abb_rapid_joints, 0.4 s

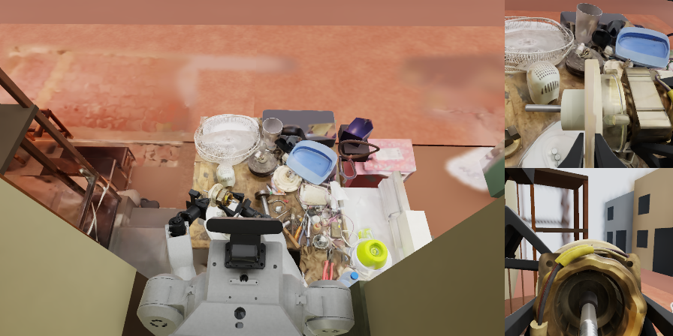R joints 3 -2 23 87 -13 21 45, 497 127 333, 41 86 32, 90 -43 1, 72. L joints -18 -2 14 -124 -8 43 46, 479 204 357, 77 -47 -43, -42 -88 20, 8. Camera -106 -38 1623, 51 3 -86, 2 -100 -2
T_ROB_R: MoveAbsJ [3.2,-2.1,23.3,87.2,-13.1,20.6,44.9], vmax, fine, tool0;
T_ROB_R: g_MoveTo 71.8;
T_ROB_L: MoveAbsJ [-17.9,-2.2,13.9,-124.3,-8.3,43.5,45.9], vmax, fine, tool0;
T_ROB_L: g_MoveTo 8.2;

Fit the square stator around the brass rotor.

T_ROB_R: MoveAbsJ [1.3,-2.4,25.5,84.1,-15.1,23.0,43.5], vmax, fine, tool0;
T_ROB_R: g_MoveTo 30.8;
T_ROB_L: g_MoveTo 0.4;
